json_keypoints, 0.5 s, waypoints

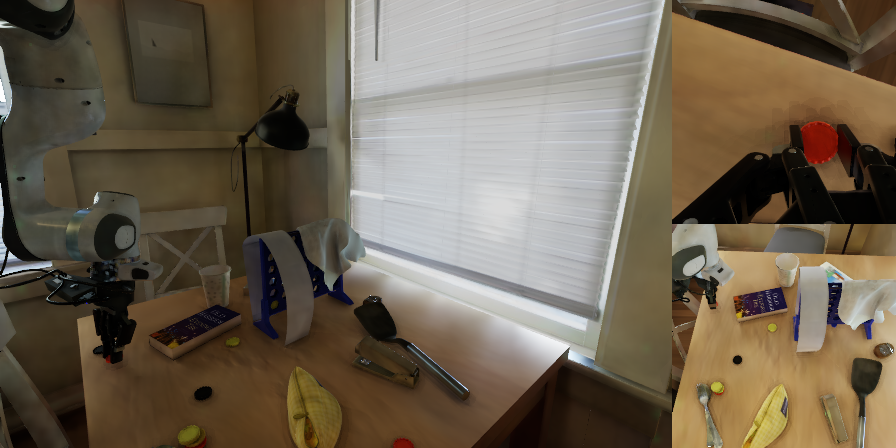R 296 279 27, -18 -5 -98, -20 98 -1, 31. Camera 181 -517 461, 69 69 -23, 70 -71 -1
{"arm": {"points": [316.6, 284.9, 145.0, 300.7, 254.3, 27.3, 290.4, 303.9, 26.7]}}

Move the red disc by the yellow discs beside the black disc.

{"arm": {"points": [316.1, 293.7, 133.0, 297.6, 278.7, 14.9, 293.5, 298.7, 14.8]}}
